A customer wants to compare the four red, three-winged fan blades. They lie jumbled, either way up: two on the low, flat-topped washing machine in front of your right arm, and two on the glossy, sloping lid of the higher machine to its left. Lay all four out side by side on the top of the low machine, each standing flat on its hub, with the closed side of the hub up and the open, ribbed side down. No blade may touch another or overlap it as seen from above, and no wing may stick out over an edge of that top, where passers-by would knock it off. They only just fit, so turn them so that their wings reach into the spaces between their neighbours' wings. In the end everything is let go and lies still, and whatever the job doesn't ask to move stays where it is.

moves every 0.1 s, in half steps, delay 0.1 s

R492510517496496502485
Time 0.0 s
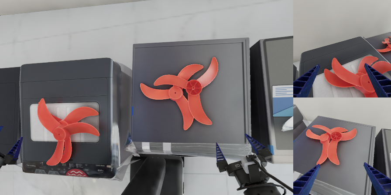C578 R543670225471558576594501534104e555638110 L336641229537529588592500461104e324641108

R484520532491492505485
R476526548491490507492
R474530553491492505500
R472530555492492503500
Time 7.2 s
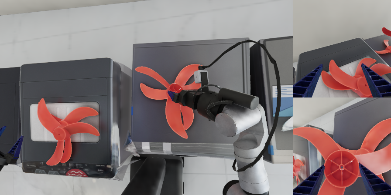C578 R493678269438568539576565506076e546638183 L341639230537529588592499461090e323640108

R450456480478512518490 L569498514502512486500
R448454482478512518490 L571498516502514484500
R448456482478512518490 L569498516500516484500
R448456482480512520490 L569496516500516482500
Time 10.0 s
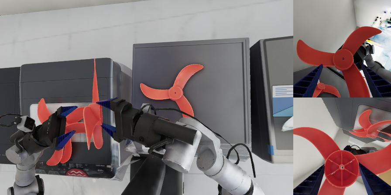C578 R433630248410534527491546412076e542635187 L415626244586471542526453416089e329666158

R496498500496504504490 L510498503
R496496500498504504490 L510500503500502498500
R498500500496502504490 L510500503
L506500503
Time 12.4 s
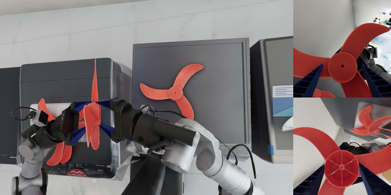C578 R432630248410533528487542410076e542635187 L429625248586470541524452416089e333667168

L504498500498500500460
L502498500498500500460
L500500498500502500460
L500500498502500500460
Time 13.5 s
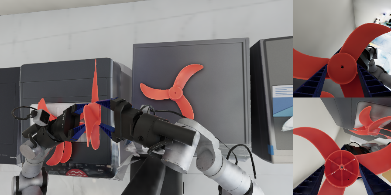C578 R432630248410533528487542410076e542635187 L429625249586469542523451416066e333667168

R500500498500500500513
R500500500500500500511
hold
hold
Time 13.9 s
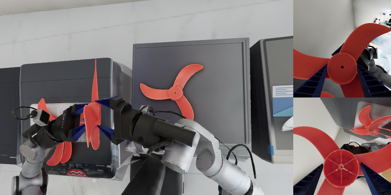C578 R432630248410533528487542410088e542635187 L429625248586469542523451416066e333667168

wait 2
R521500496 L492496499
R541498495 L486494500
R543502495503496494500 L482490502
R537504496505492489500 L480492502
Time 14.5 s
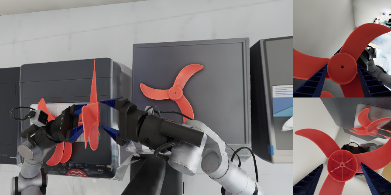C578 R437630247410533527488543410088e544635185 L428625248586470541523451416066e332666167

R536516504510486481500 L478494502500498502490
R535524510515482476500 L478498502500498504490
R533532514515480476500 L476498501499498506490
R535540514513480475500 L476498501499498506490
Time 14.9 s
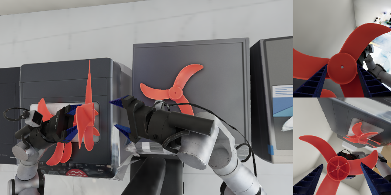C578 R445635247413545521506551414089e543633187 L424624248586472542524451416066e330664166

R538546516513480473500 L476500501499498508490
R538548516513478473500 L474504499499498508490
R536550516513480475500 L474506499499498508490
R538552518513480475500 L474510499499498508490
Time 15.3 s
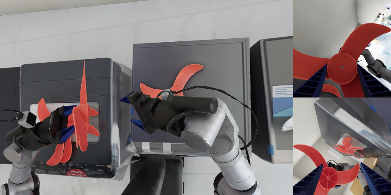C578 R453645250421560513530556423089e538631192 L419624247588477542527452417066e327660163

R538552518513480473500 L472510499499498508490
R536550518513482475500 L472510499499498508490
R536550516513480475500 L474510499499498508490
R536552516513480475500 L474512499499498508490
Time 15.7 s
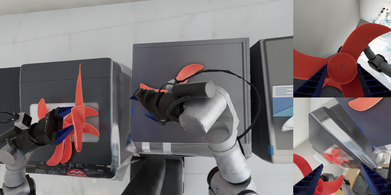C578 R462656254432573509552556435089e533629195 L414627246589483543531453417066e324658160

R534552516513482475500 L474512499499498508490
R536554516511482475500 L474510499499496508490
R536552516511480475500 L474510499499496508490
R536552516513480475500 L474512495499498508490
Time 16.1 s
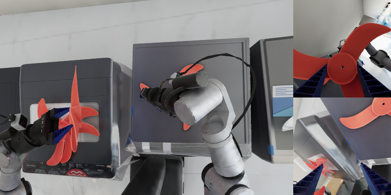C578 R470668258446584507570550450089e529628198 L410630245589489544535454418066e322655157

R534552516513482475500 L474512497497498508490
R534554516513482475500e494492503 L474512499497498508490
R534554516513480475500e494492503 L474510497499498508490
R540554517513480473500 L472510499499498508490
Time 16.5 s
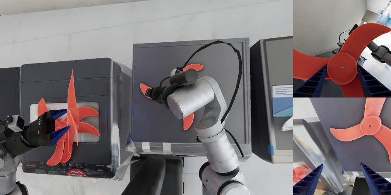C578 R478679261460591509585540466089e526627200 L405632244589495545538455419066e320652154

R536554518513480473500 L474510499499498508490
R532554516513478473500 L474512499499498508490
R531552514513478475500 L474512497499498508490
R525548511513482477500 L478508500499498508490
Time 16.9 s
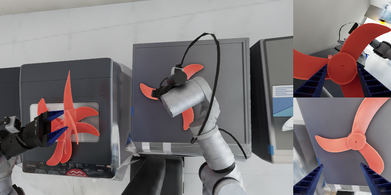C578 R486690265477596515595525484089e525628200 L400635243589501545541456420066e319650152

R517536508508488483500 L484504500499498506490
R515528506506488487500 L486504500500498504490
R513526506508488487500 L486504500500498504490
R510526503506490487500 L488504503
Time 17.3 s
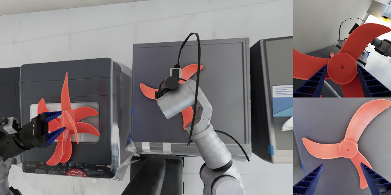C578 R490697268488597520599514495089e526630200 L397636242589505546543457421066e318648150

R510520503505492489500 L490502503502498504490
R506516503505492492500 L492502501
R502508500 L494500501
R506508501503496494500 L494502499500500502490
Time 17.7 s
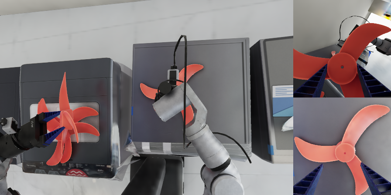C578 R491701268493597523600507501089e526631200 L396637242588507546545458421066e317647149

R506508503503494492500 L492502501
R504510500503494492500 L490500503500498504490
R502510500503494492500 L490500501
R500510500503494494500 L492502501500498504490
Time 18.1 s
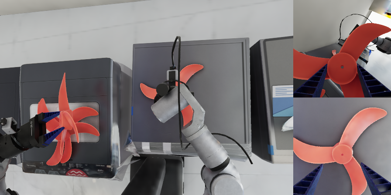C578 R493702269497597525600502504089e526632200 L395638242588509546546459421066e317647149

R500510500503496494500 L494502501
R500506500 L496500500
hold
hold
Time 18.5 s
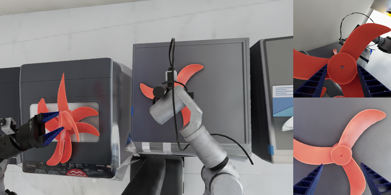C578 R493703269499597526600499506089e526632200 L394638242588510547547459422066e317646148

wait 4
R500518502
R498536504500498502500
R500548502
R501548506
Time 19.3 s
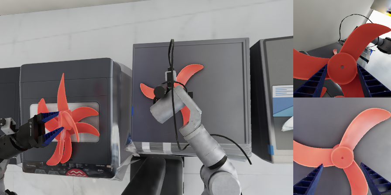C578 R493708270498596526600500508089e525634200 L394638242588510547547459422066e317646148

R502542504
R502534502
R502524502
R500520502
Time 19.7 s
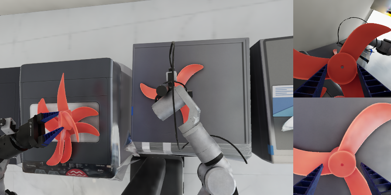C578 R493716271498597526600500508089e523638200 L394638242588510547547459422066e317646148

R500510500500500500460
R500504498500500500460
R500500500500500500460
R502500500500500500460
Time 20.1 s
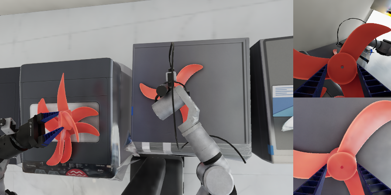C578 R492718271498597526600500508068e523639200 L394638242588510547547459422066e317646148

R502500500500500500460
R502500500500500500460
R502488500
R502476500
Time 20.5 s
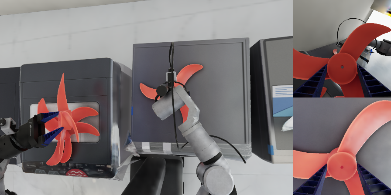C578 R493718271498597526600500508068e523638200 L394638242588510547547459422066e317646148

R500454502
R498442504
R498440504
R498446502
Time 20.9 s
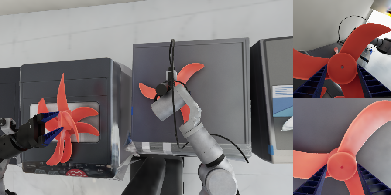C578 R493709271499597526600499508068e524635200 L394638242588510547547459422066e317646148

R498468504
R498488504
hold
R498496500
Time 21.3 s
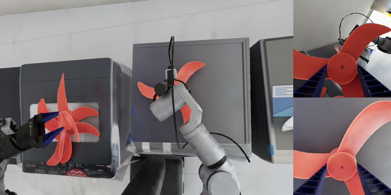C578 R493704271498597526600499508068e524632200 L394638242588510547547459422066e317646149

R498496500
R498496500
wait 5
R508496497 L517500512
R519492494500498500490 L534500522
R525492491500496500490 L547506525
R523496489498494500490 L553514528
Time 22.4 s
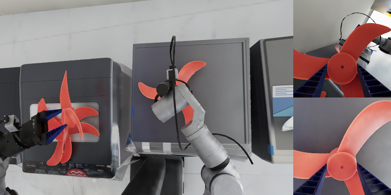C578 R495702271498596526600500509068e526631199 L398638245587510547547459422066e317645152

R528498487 L557520531500500504490
R532500485500496500490 L557522531499500508490
R536502484 L555522530498500514490
R532504483500496500490 L555524530498498518490
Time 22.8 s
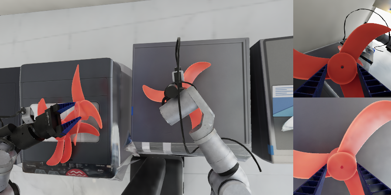C578 R501701268497596526599499512068e531631196 L409643252587514548549461422066e319642161

R532504485500496500490 L553524532498496520490
R534504486498496500490 L553526528498498522490
R534504486498496500490 L553526528499498524490
R534504486500496500490 L551526532499496524490
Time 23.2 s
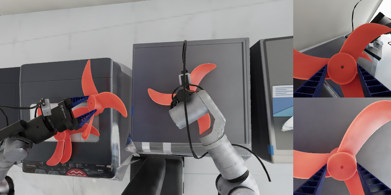C578 R508701265497597526599499515068e537630192 L421649258582528549557467424066e322634173

R534504486 L549526532500496522490
R534504484500498502490 L551528530498498522490
R534504484500496502490 L549530530498496522490
R536506486 L549530532500496522490
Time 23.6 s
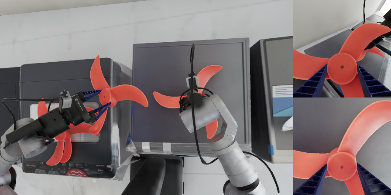C578 R515701262495596526598500518068e542629188 L431655265575542551564476427066e330629185

R532506485500496500490 L549532530498496522490
R532506485 L547532531498496522490
R534506486e516510482 L547534531498496522490
R534508486498498500490e516510482 L545536531498496520490
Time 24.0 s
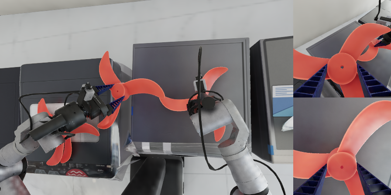C578 R522702259495596526598500520068e546629184 L441662271565555553569486429066e343630197

R534508484 L545536531498496518490
R536506484500498500490 L541538531498496518490
R536506486 L541540529498496518490
R534508486500498500490 L539542531498496516490
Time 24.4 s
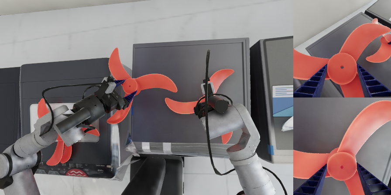C578 R529702257494597526598500522068e549629180 L451671277556564553572495431066e358631205

R534508486 L539544529499496512490
R536510484498498500490 L535546530499496510490
R534510486 L533548528
R536510486 L531548528
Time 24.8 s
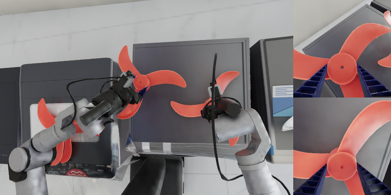C578 R536704254494597525597500524068e551628177 L460680282550568553573500432066e372634209

R536510486 L529554525
R536512484 L528558523
R527520489 L522560519
R521528492 L518562518
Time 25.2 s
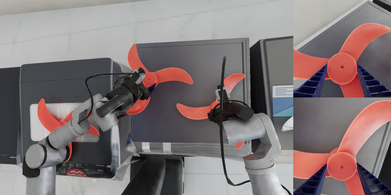C578 R543705251494597525597500524068e553628173 L467691286550569553573500432066e382639209

R513532491 L510566515
R511534491 L505562511
R507524495 L499540508
R502520496 L500534504
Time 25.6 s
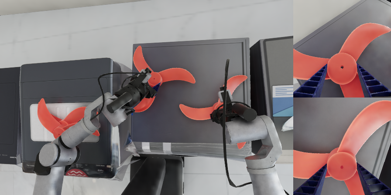C578 R545710250494597525597500524068e554630172 L470703288549569553573500432066e388645208

R500518498 L498534504
R500520496 L498536502
R502516498 L496528504
R502512496 L498518502
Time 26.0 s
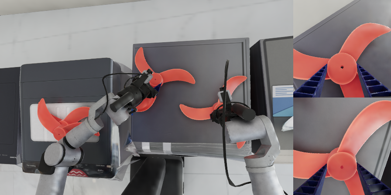C578 R545713250494597525597500524068e554631172 L470709289549569553573500432066e390648207

R502512496 L496514502
R500512498 L498514502
R500512498 L498514502
R500512498 L498512502
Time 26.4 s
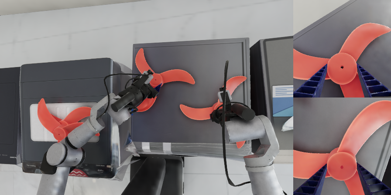C578 R545714250494597525597500524068e554631173 L470712289549569553574500432066e391650206

R502512496e500514496 L498510504
R500512496e500514496 L496512504
R498512498 L498510502
R500510500 L498508502
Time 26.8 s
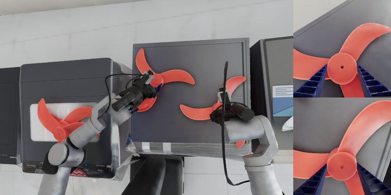C578 R546716250494597525597500524068e554633172 L470714289549569553573500432066e392651206

R500506498 L500504502
R500504498
R500504498
R502504498
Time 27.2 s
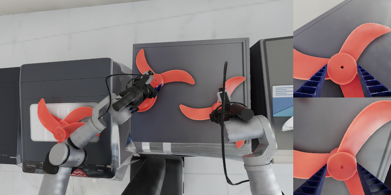C578 R545716250494597525597500524068e553633173 L470715289549569553574500432066e393651206

R502504498
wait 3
R500502500500498500522 L498500500500500500523
R500500500500498500522 L500500500500500500523
R498500500500500500518 L500500500500500500519
hold
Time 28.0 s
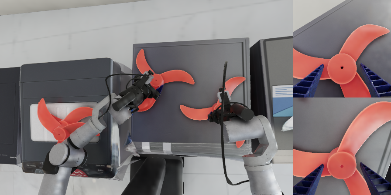C578 R546716250494597525597500524087e553633172 L470715289549569553574500432086e392651206

hold
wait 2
R500480496 L493484493
R503458494 L487466487
R489446495 L478454483
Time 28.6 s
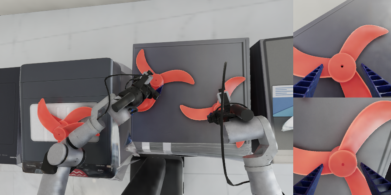C578 R546714249494597524597500525088e554632172 L469713288549569554574500433088e390650206

R469448492 L476450479
R447462490 L470450482
R437470491 L468452482
R433476490 L464454484500502502500
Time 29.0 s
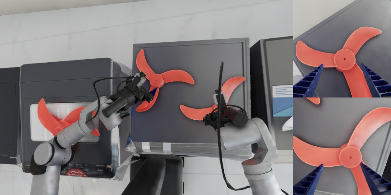C578 R538706247494597525597500523088e555628171 L463703285549569554574500433088e379647207

R437476491 L462454484
R435478491 L461452486
R431480490 L459454485
R431482490502494502500e493512511 L460456483498500500500
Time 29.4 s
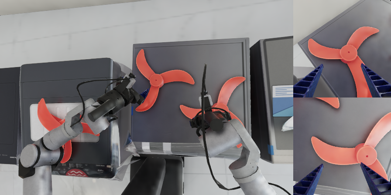C578 R525702244494597525597500523088e554627172 L454694282548570553573501432088e369643207

R431482490504492502500e495514509 L460456483
R431482488506488505500 L459454485
R431482490508484505500 L457456485
R430480492509482507500 L457458485
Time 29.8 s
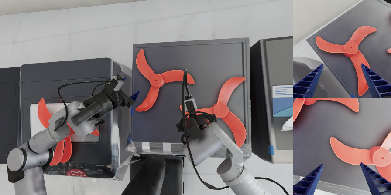C578 R511698242490596527595501530088e553629174 L445685279548570552574500432088e360639205

R429480490509480507500 L455458485500500502500
R431480490509480507500 L455458485
R429480490509480507500 L455456485
R431480490509480507500 L455458485
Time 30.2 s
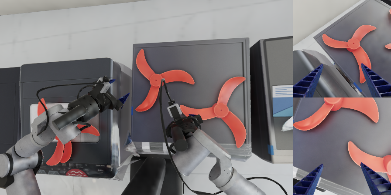C578 R496695240482593531590504543088e552629175 L436676275548571552574500432088e352635202

R430482492511478507500e491520511 L455460485498500502500
R430482492511478507500e491522511 L453460485
R431484486509478509500 L453458487
R431482488511478509500 L453460485
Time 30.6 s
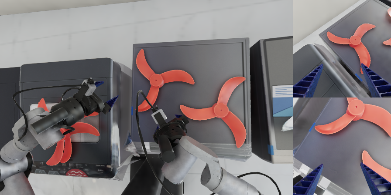C578 R482692238472590533582505557088e550632178 L426668272547572551573500432088e345631198

R431480490511478507500 L453462485
R431480490511476507500 L451462484
R431482490511476509500 L451464484
R431484488509476509500 L451464484
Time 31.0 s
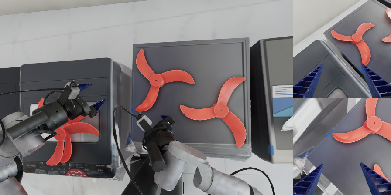C578 R468688235460585535571504570088e548635181 L417660269548572551573500432088e338627193

R431484488509476507500 L451464484500500502500
R433484490511476507500e475528521 L449464484
R431484488511476507500e473530521 L449462486
R433484488509478509500 L449464486
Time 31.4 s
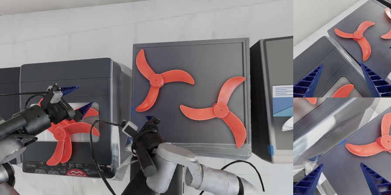C578 R453685233450580533557502582088e543639185 L407652265547572551573500432088e333623188

R433482488511478509500 L449466486498500500500
R433484490511478509500 L447466486
R431484488509476507500 L445466486
R433484490509478507500 L445466486
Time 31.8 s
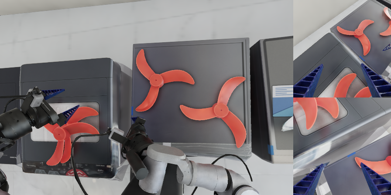C578 R441682231441575530544499590088e539643188 L398646262548573550573500431088e329620183

R433484490511478507500 L447468486
R433486488509480507500 L447468486500498502500
R433484488509480507500 L445468484
R433484490509480507500e455522521 L445468484
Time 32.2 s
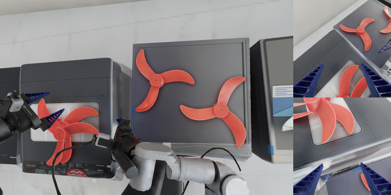C578 R424679228431569524527494596088e530646194 L386638259547573550573500431088e325616176

R433486490509480507500e454522519 L445470486
R433486490507482509500 L445472486
R433484490507482507500 L443470484
R433486490508482505500 L443472484498498502500
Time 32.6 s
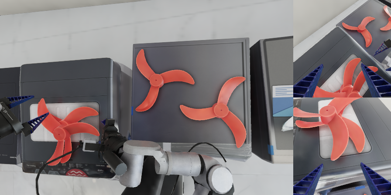C578 R410676225425563517513489598088e521649198 L375632255547573550573500431088e323613171

R433486490508484505500 L443472484
R433488490506486505500 L445470484
R433486490506488505500 L443472486
R432486492504494502500 L443476484
